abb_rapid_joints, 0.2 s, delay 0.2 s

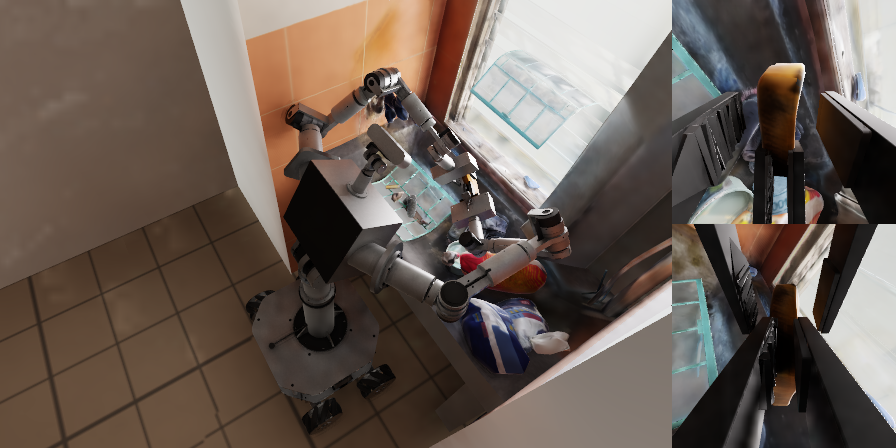R joints 41 62 -43 -112 -28 60 98, 462 -36 202, 58 81 -12, 68 -40 61, 11. L joints -84 97 -141 82 -111 -62 14, 475 -4 209, 64 -8 -76, 69 -39 61, 52. Camera -468 -623 1440, 28 47 -84, 86 -51 0
T_ROB_R: MoveAbsJ [41.5,62.3,-42.9,-112.2,-27.8,59.9,98.2], vmax, fine, tool0;
T_ROB_R: g_MoveTo 11.0;
T_ROB_L: MoveAbsJ [-84.2,97.0,-140.8,81.5,-111.2,-61.7,13.6], vmax, fine, tool0;
T_ROB_L: g_MoveTo 52.1;

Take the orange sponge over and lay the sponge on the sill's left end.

T_ROB_R: MoveAbsJ [41.4,62.1,-43.1,-112.2,-27.8,60.1,98.1], vmax, fine, tool0;
T_ROB_R: g_MoveTo 8.6;
T_ROB_L: MoveAbsJ [-83.5,97.2,-140.4,81.3,-110.4,-61.3,13.3], vmax, fine, tool0;
T_ROB_L: g_MoveTo 46.8;
